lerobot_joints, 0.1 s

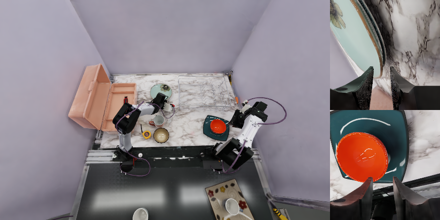R joints -43 64 57 -65 -17 -15, 174 -405 146, 42 2 -91, -38 -90 -20, 28. L joints -35 109 61 2 -12 77, 429 101 43, 67 -20 -71, -68 21 -70, 26. Camera -167 41 950, 49 0 -87, -1 -100 0
{"right_j1.pos": -43.1, "right_j2.pos": 63.7, "right_j3.pos": 57.4, "right_j4.pos": -64.9, "right_j5.pos": -17.4, "right_j6.pos": -14.9, "right_grip.pos": 31, "left_j1.pos": -35.2, "left_j2.pos": 109.2, "left_j3.pos": 60.5, "left_j4.pos": 2.3, "left_j5.pos": -12.3, "left_j6.pos": 76.8, "left_grip.pos": 28}

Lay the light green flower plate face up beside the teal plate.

{"right_j1.pos": -43.1, "right_j2.pos": 63.7, "right_j3.pos": 57.4, "right_j4.pos": -64.9, "right_j5.pos": -17.4, "right_j6.pos": -14.9, "right_grip.pos": 32, "left_j1.pos": -35.1, "left_j2.pos": 109.5, "left_j3.pos": 61.6, "left_j4.pos": 1.7, "left_j5.pos": -12.2, "left_j6.pos": 76.9, "left_grip.pos": 29}
